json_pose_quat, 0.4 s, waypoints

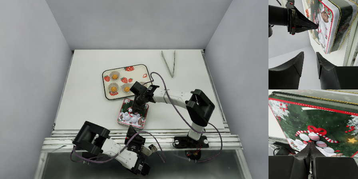R 184 46 73, 10 35 -93, -27 -89 -36, 0. L 54 59 127, 92 -23 -31, -29 12 -95, 24. Camera -169 45 952, 50 -1 -86, -1 -100 0
{"right": {"position": [0.184, 0.046, 0.073], "rotation": [0.183, -0.973, 0.141, -0.023], "gripper": 0.000}, "left": {"position": [0.054, 0.059, 0.127], "rotation": [0.372, -0.483, 0.650, -0.454], "gripper": 0.024}}

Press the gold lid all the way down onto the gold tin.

{"right": {"position": [0.171, 0.010, 0.103], "rotation": [0.153, -0.977, 0.146, -0.020]}, "left": {"rotation": [0.371, -0.483, 0.650, -0.454]}}
